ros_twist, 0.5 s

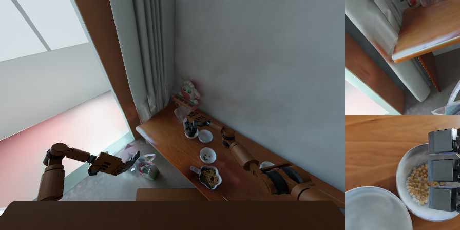R 605 -141 107, -56 8 -83, -80 23 56, 46, tips -134 -51 133, -144 -103 129, -122 -131 125, -100 -159 117. L 447 395 112, 91 31 -26, 32 -95 -1, 121, tips -131 38 143, -217 178 106, -192 209 105, -162 233 93. Base. Camera 89 1 880, 68 0 -73, 0 -100 0

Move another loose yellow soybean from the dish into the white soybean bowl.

right_twist: {linear: {x: -0.001, y: 0.000, z: -0.013}, angular: {x: 0.00, y: 0.00, z: 0.00}}
right_gripper: {position: 0.046}
right_thumb: {thumb_x: 0.000, thumb_y: 0.000, thumb_z: 0.000}
right_index: {index_x: 0.000, index_y: 0.000, index_z: 0.000}
right_middle: {middle_x: 0.000, middle_y: -0.001, middle_z: 0.002}
right_ring: {ring_x: 0.000, ring_y: 0.000, ring_z: 0.000}
left_twist: {linear: {x: 0.000, y: 0.000, z: 0.000}, angular: {x: 0.00, y: 0.00, z: 0.00}}
left_gripper: {position: 0.121}
left_thumb: {thumb_x: 0.000, thumb_y: 0.000, thumb_z: 0.000}
left_index: {index_x: 0.000, index_y: 0.000, index_z: 0.000}
left_middle: {middle_x: 0.000, middle_y: 0.000, middle_z: 0.000}
left_ring: {ring_x: 0.000, ring_y: 0.000, ring_z: 0.000}
cmd_vel: {linear: {x: 0.000, y: 0.000}, angular: {z: 0.000}}
